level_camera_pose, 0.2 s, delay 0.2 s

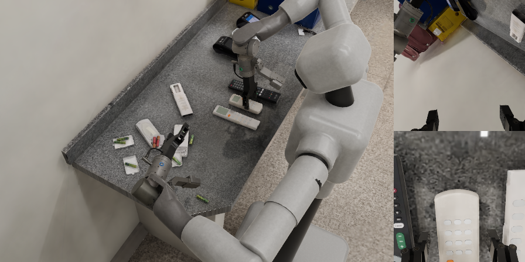R 209 1131 1078, 16 98 -8, -48 0 -88, 62. L -57 974 796, 27 15 95, -64 77 6, 67. Camera 1169, 0 77 63, 100 0 0
R552783519516598492452500412062 L486743449527515595436577506067

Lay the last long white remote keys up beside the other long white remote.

R539775522509600497441503420063 L486743449527515595436577506068
